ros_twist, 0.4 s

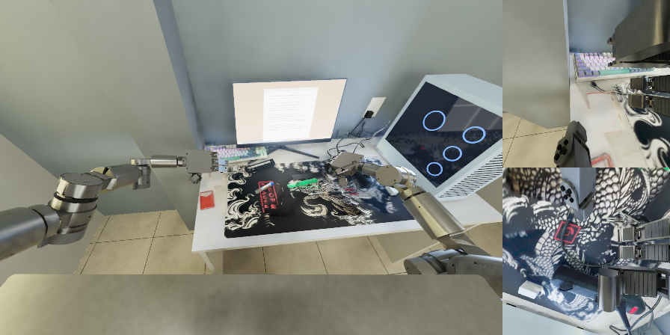R 602 -448 38, -14 -30 -94, -99 2 14, 58, tips -60 -58 142, -74 -124 140, -51 -144 139, -6 -90 64. L 613 197 75, 38 22 -90, 57 -82 4, 93, tips -60 63 142, -80 166 130, -58 193 128, -11 105 32. Base. Camera 57 -1 686, 69 -1 -72, 0 -100 1

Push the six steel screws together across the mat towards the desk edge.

right_twist: {linear: {x: 0.011, y: 0.005, z: 0.001}, angular: {x: -0.02, y: -0.02, z: -0.03}}
right_gripper: {position: 0.061}
right_thumb: {thumb_x: 0.000, thumb_y: 0.000, thumb_z: 0.000}
right_index: {index_x: 0.000, index_y: 0.000, index_z: 0.000}
right_middle: {middle_x: 0.000, middle_y: 0.000, middle_z: 0.000}
right_ring: {ring_x: 0.000, ring_y: 0.000, ring_z: 0.000}
left_twist: {linear: {x: 0.000, y: 0.000, z: 0.000}, angular: {x: 0.00, y: 0.00, z: 0.00}}
left_gripper: {position: 0.095}
left_thumb: {thumb_x: 0.000, thumb_y: 0.000, thumb_z: 0.000}
left_index: {index_x: 0.000, index_y: 0.000, index_z: 0.000}
left_middle: {middle_x: 0.000, middle_y: 0.000, middle_z: 0.000}
left_ring: {ring_x: 0.000, ring_y: 0.000, ring_z: 0.000}
cmd_vel: {linear: {x: 0.000, y: 0.000}, angular: {z: 0.000}}
